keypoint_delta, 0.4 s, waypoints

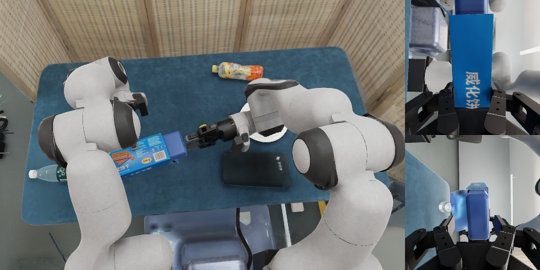R -33 961 403, -94 0 -34, 0 -100 0, 60. L -215 947 375, 35 0 -94, 2 -100 1, 42. Camera 1151, 1 91 41, 100 -1 0

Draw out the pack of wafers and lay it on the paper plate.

R485493493500506502499497502 L500505500497538499500458501
